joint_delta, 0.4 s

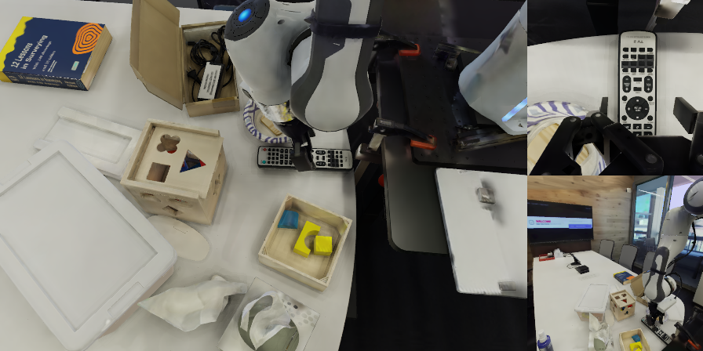R joints 10 38 0 -143 8 161 0, 318 67 50, -35 -1 -94, -2 100 0, 75. Camera 385 441 679, 4 -44 -90, -100 -7 -1

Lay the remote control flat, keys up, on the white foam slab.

R498515502501503515500501
